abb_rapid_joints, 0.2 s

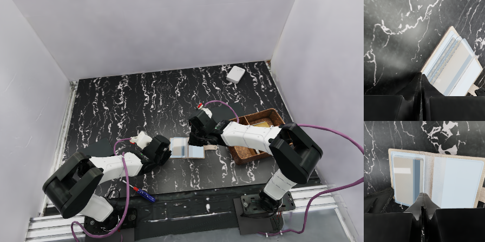R joints 43 92 52 -13 5 50, 276 -35 60, 49 33 -81, -5 -92 -40, 0. L joints -48 88 33 1 -21 -83, 252 69 18, 63 -18 -76, 49 -67 56, 0. Camera -143 26 891, 54 -4 -84, -10 -99 -2
T_ROB_R: MoveAbsJ [42.8,92.3,51.9,-13.5,5.0,50.3], vmax, fine, tool0;
T_ROB_R: g_MoveTo 0.0;
T_ROB_L: MoveAbsJ [-47.7,87.7,33.5,0.7,-20.8,-83.4], vmax, fine, tool0;
T_ROB_L: g_MoveTo 0.0;

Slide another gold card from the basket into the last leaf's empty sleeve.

T_ROB_R: MoveAbsJ [38.0,87.2,54.9,-23.0,7.7,41.2], vmax, fine, tool0;
T_ROB_L: MoveAbsJ [-47.4,88.9,33.8,-0.3,-20.6,-83.2], vmax, fine, tool0;
